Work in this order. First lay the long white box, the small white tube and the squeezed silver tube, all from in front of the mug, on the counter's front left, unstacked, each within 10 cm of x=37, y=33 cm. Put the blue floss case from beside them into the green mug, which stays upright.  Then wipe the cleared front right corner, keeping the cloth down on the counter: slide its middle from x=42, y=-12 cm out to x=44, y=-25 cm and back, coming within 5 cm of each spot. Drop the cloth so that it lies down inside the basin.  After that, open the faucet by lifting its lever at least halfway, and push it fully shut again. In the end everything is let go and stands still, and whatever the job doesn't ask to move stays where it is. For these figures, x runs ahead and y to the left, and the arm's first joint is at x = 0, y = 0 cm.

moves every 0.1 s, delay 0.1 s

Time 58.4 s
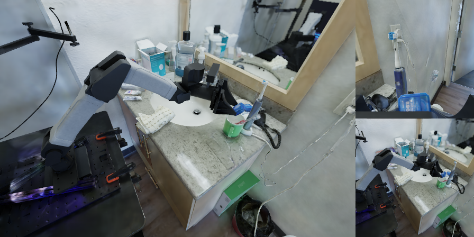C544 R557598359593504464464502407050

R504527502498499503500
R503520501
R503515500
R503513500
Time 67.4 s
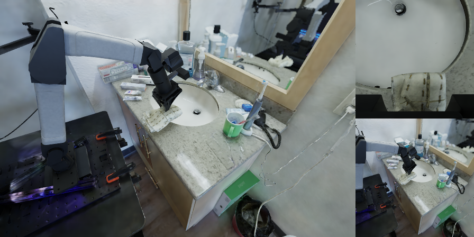C544 R487612373527594522562501422029

R547507448499522500490
R541509456500515499490
R538508463500509497490
R530504472500505496490
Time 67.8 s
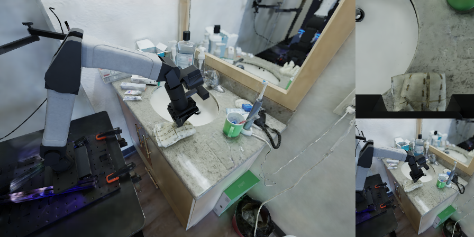C544 R501620356527595514543502410028

R525501478500503496490
R520497485499501495490
R515496488499501496490
R513495490498500496490
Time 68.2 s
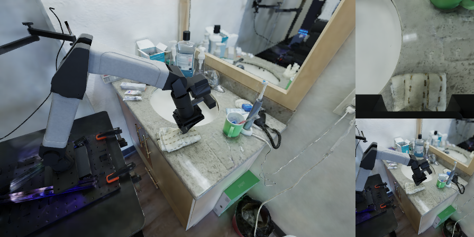C544 R505622352527595516540504408028

R512494490498500496490
R512494490498501496490
R512494490498501496490
R510494491498501497490
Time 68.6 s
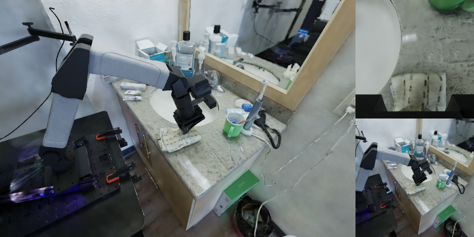C544 R506622351528595516540503409028

R507495493498501498490
R502496497
R499497500
R497498502
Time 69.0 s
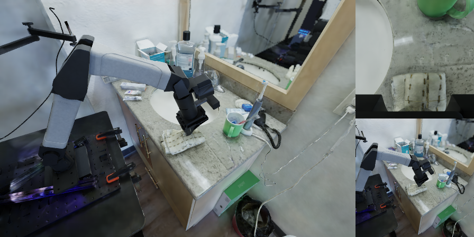C544 R509621349531594514539500408028

R497498502
R497498502
R497498502
R497499501
R497499501
R497499500
R497499500
R497500500
R502500493
R506500486
R516500475501501501490
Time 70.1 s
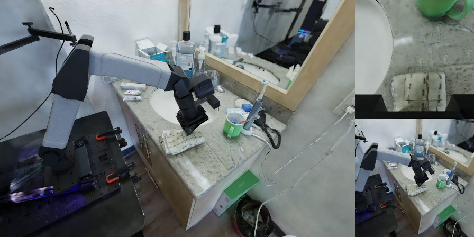C544 R509621349531594513539500408028

R527502464
R533503459502502499490
R532503459502502499490
R530502463502501499490
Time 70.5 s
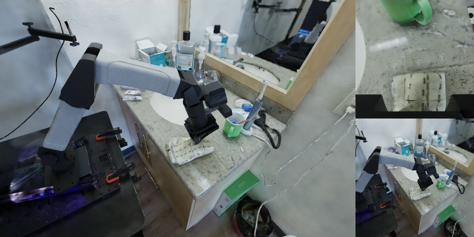C544 R517621336532594510534499406028

R530501467503501499490
R528501473503501498490
R524502478503501498490
R514502490
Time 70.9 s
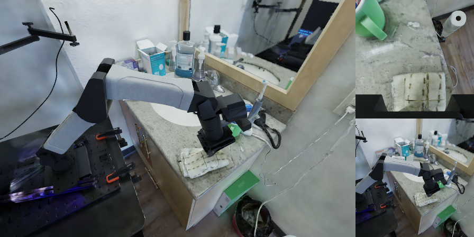C544 R527620325535593509530498405028

R508502499502498499490
R498502511502497499490
R493502519502497499490
R483502532502496499490
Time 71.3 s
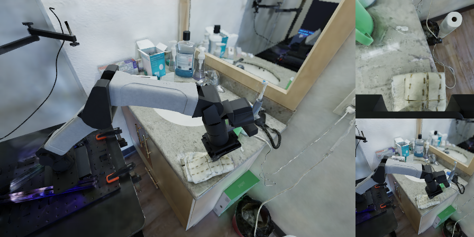C544 R530621320536593508528498404028

R473498545503495500490
R464498554504495502490
R463498556504495502490
R464498552504496501490
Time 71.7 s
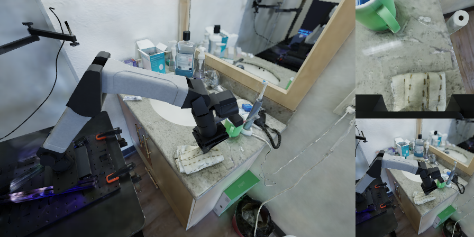C544 R522621331534594509533497406028

R465498548503497501490
R470498540503498501490
R474499534503497501490
R484499522503499500490
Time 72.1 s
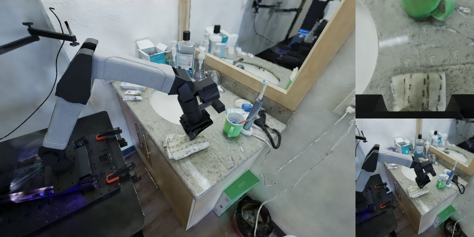C544 R511621344531594510539497408028

R491499512503500500490
R495499507504501500490
R496499506504501500490
R496499506503500500490
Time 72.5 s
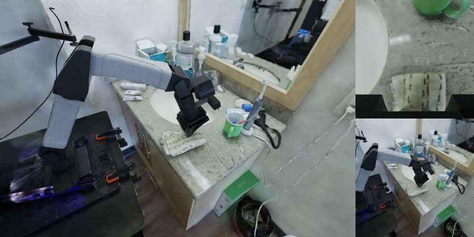C544 R509621347531594510539497408028

R496499506503500500490
R496499505503500500490
R496498505503500500490
R497499505
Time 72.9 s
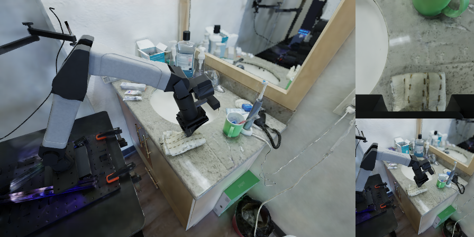C544 R509621347532594511538498408028

R498499504
R499499503
R500499502
hold
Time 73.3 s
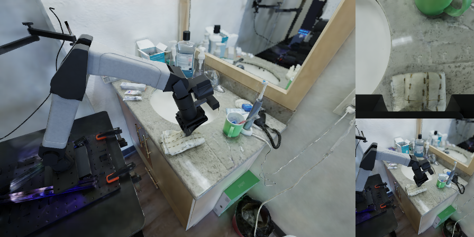C544 R508621348531594513538500408028

hold
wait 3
R497494504499500502490
R493489509499501503490
R493476522
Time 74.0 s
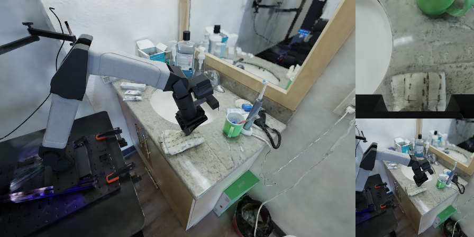C544 R508621349531594513539500408028

R497466532
R506463546502498495490
R511470555503495491490
R507489564503490490490
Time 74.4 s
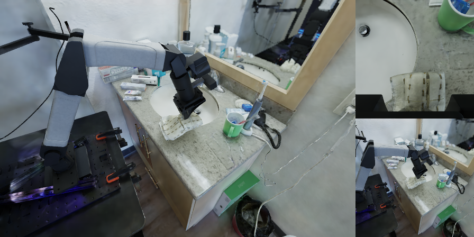C544 R506608363533593518543503410028

R506502571504487489490
R508510575505485487490
R513510578507485485490
R517517572507488485490
